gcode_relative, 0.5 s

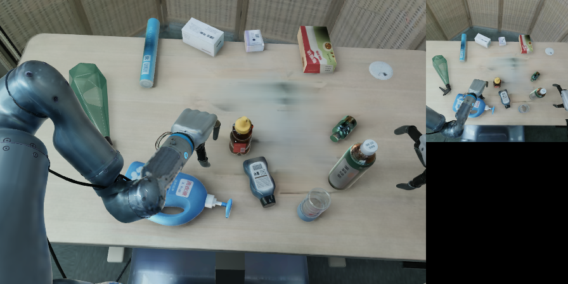R 339 -358 195, 26 62 -74, 93 6 37, 102, tips -50 64 131, -57 155 130, -60 81 85, -71 68 75, -75 71 47. L 358 53 143, -12 -35 -93, 98 -16 -7, 65, tips -10 81 129, 3 137 140, 8 93 80, 28 73 79, 50 83 86. Camera 13 23 848, 46 3 -89, 7 -100 0

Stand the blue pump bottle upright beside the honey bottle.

T2 G91 G1 X-43.9 Y8.4 Z-35.8 A8.6 B2.7 C-3.7 S71.9
